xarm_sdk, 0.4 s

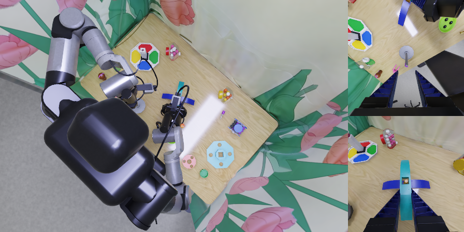R 337 -16 67, 62 37 -69, 51 -86 -1, 28. L 179 133 203, 1 0 -100, -56 -83 0, 50. Camera 157 -153 1235, 9 8 -99, 68 -73 0
right.set_servo_cartesian([336.5, -15.6, 66.9, -179.5, -46.1, 30.1])
right.set_gripper_position(230)
left.set_servo_cartesian([178.6, 132.8, 203.0, -179.9, -0.4, -34.2])
left.set_gripper_position(411)

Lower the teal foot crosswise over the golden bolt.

right.set_servo_cartesian([334.9, -16.1, 53.9, -179.4, -45.8, 29.9])
right.set_gripper_position(0)
left.set_servo_cartesian([178.7, 132.7, 203.0, -179.9, -0.5, -34.2])
left.set_gripper_position(425)
